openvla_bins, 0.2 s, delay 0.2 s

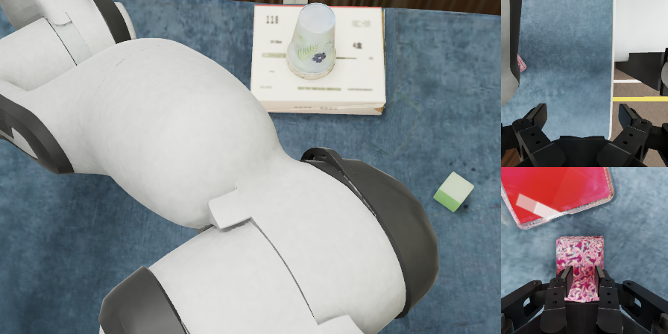R -229 -79 925, 1 43 90, 38 84 -40, 28. L -299 34 562, 0 39 92, -13 91 -38, 85. Camera 845, 0 -42 -91

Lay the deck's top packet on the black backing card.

128 128 128 128 128 128 218 128 128 128 128 128 128 255
